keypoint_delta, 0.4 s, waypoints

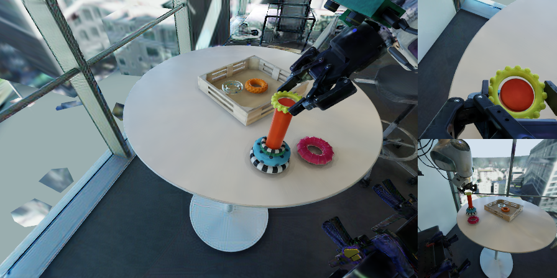R 157 251 342, -67 74 -6, -8 1 100, 66. Camera 453, -1 73 68, 100 2 0

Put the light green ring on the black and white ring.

R497558504500502514503502489
